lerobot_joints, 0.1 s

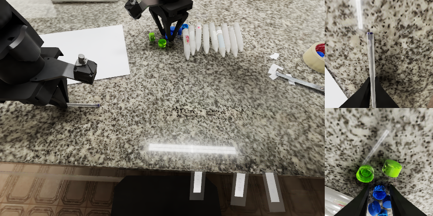R joints -100 4 107 -58 -82 72 65, 602 13 12, 0 -1 -100, 83 56 0, 33. L joints 114 -61 -118 131 89 -25 -76, 373 228 13, 0 -1 -100, -100 3 0, 7. Torso joints 100. Base. Camera 220 27 258, 50 0 -87, 1 -100 1
{"right_j1.pos": -99.8, "right_j2.pos": 4.4, "right_j3.pos": 106.6, "right_j4.pos": -58.0, "right_j5.pos": -82.3, "right_j6.pos": 71.6, "right_j7.pos": 64.8, "right_grip.pos": 33, "left_j1.pos": 114.0, "left_j2.pos": -60.9, "left_j3.pos": -118.0, "left_j4.pos": 130.6, "left_j5.pos": 88.7, "left_j6.pos": -24.7, "left_j7.pos": -75.8, "left_grip.pos": 7, "t1.pos": 100.0, "forward.pos": 0.0, "left.pos": 0.0, "turn_left.pos": 0.0}

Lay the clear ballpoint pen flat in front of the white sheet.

{"right_j1.pos": -99.3, "right_j2.pos": 4.9, "right_j3.pos": 106.2, "right_j4.pos": -58.3, "right_j5.pos": -81.5, "right_j6.pos": 71.6, "right_j7.pos": 64.5, "right_grip.pos": 0, "left_j1.pos": 113.8, "left_j2.pos": -60.9, "left_j3.pos": -117.9, "left_j4.pos": 130.7, "left_j5.pos": 88.1, "left_j6.pos": -24.4, "left_j7.pos": -75.8, "left_grip.pos": 26, "t1.pos": 100.0, "forward.pos": 0.0, "left.pos": 0.0, "turn_left.pos": 0.0}
